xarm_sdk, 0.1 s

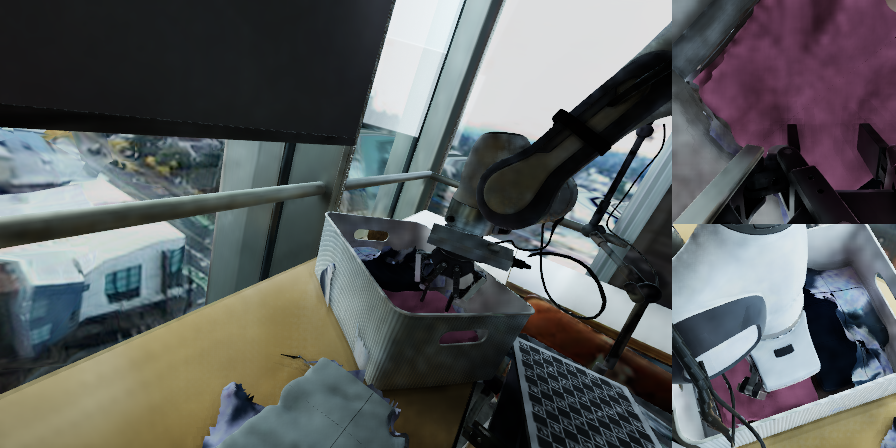R 513 -70 79, -1 -1 -100, 95 31 -2, 47. Camera 376 561 408, 53 -77 -35, -74 -62 25
arm.set_servo_cartesian([513.0, -70.0, 79.0, -179.1, 0.3, 108.0])
arm.set_gripper_position(455)

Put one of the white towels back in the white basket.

arm.set_servo_cartesian([513.2, -68.9, 82.8, -180.2, 0.1, 109.6])
arm.set_gripper_position(537)
